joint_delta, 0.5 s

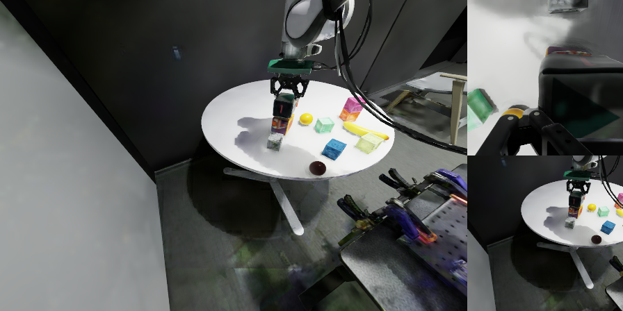R joints 1 35 6 -95 -4 129 64, 676 73 144, -2 -1 -100, 82 58 -2, 69. Camera 222 510 455, 65 -25 -71, -43 -90 -8

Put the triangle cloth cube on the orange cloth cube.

R498517497501498525496460
